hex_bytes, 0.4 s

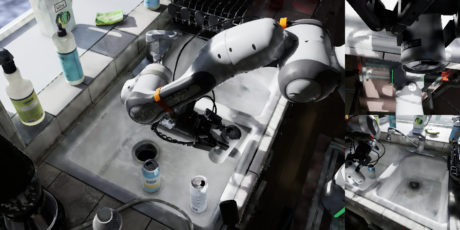R 167 810 611, 90 33 -28, 30 -1 95, 56. Camera 847, 0 75 66, 100 0 0

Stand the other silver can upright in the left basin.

AC97BA83287A63787A5C3
